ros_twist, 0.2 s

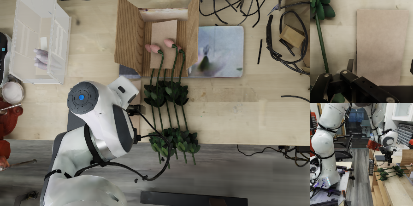R 538 217 32, -1 0 -100, -2 100 0, 88. Camera 469 -8 865, 12 15 -98, 2 -99 -15

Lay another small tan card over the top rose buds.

twist: {linear: {x: 0.001, y: -0.002, z: -0.030}, angular: {x: 0.00, y: 0.00, z: 0.00}}
gripper: {position: 0.088}
